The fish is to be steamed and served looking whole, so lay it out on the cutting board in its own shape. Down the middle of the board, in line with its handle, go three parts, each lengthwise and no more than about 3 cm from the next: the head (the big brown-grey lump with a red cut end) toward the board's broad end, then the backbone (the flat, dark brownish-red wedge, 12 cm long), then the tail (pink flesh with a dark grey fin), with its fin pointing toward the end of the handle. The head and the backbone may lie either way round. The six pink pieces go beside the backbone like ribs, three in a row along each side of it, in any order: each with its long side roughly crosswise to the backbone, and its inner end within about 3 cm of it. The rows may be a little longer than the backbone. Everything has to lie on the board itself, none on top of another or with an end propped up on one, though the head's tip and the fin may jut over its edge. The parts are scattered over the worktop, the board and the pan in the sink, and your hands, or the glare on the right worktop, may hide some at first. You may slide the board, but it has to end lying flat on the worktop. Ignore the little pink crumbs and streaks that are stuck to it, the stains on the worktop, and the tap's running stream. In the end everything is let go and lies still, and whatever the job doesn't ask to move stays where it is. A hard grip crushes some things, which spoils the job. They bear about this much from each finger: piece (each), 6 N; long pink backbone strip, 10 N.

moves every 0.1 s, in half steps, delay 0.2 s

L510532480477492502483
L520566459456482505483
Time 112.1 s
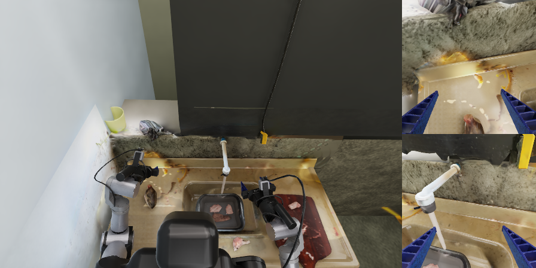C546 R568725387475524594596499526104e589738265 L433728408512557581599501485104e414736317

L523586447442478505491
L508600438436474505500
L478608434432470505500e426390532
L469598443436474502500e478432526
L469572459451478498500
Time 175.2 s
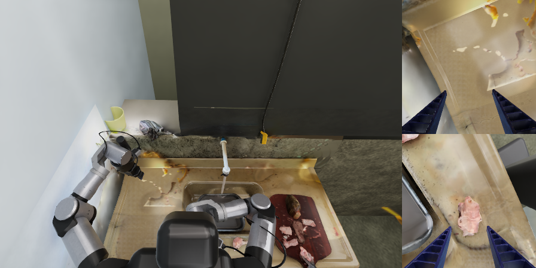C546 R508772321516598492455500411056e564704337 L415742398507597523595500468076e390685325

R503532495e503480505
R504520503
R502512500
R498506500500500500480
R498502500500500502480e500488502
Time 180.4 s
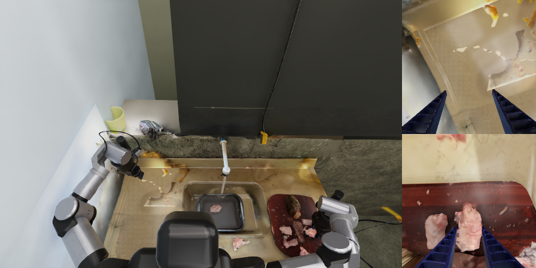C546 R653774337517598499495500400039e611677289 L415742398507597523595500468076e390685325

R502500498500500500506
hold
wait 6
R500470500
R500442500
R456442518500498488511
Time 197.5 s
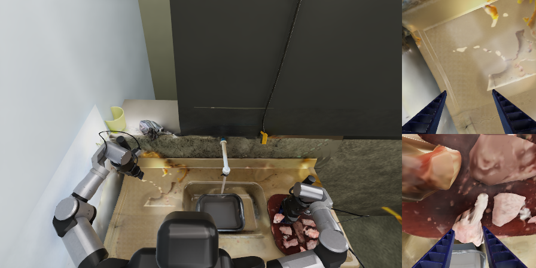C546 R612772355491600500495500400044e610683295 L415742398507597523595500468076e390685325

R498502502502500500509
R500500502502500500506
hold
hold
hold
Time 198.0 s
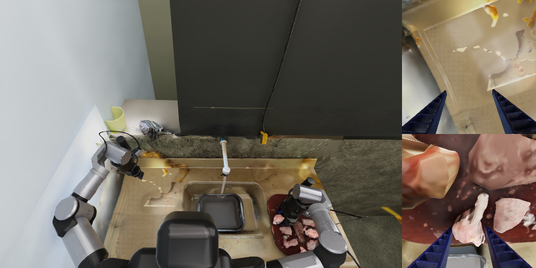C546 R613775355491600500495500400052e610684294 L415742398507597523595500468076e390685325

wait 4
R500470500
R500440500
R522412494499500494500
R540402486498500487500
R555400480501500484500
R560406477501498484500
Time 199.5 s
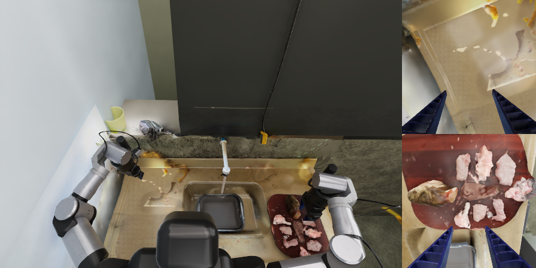C546 R631739348507600500496500400052e609668288 L415742398507597523595500468076e390685325

R507492497
hold
hold
hold
hold
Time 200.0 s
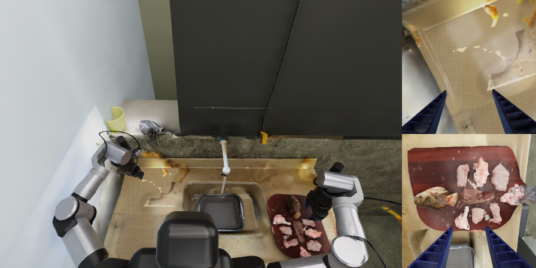C546 R633736347509600500496500400052e609667287 L415742398507597523595500468076e390685325

hold
hold
hold
hold
hold
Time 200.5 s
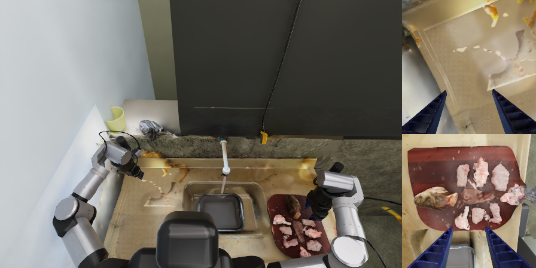C546 R633736347509600500496500400052e609667287 L415742398507597523595500468076e390685325

hold
hold
hold
hold
hold
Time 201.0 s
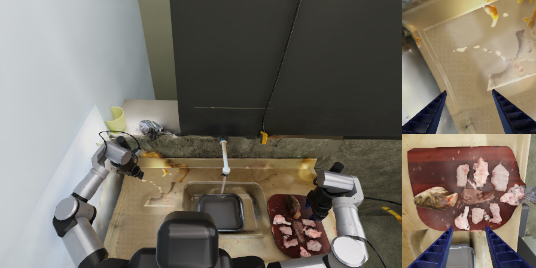C546 R633736347509600500496500400052e609667287 L415742398507597523595500468076e390685325

done
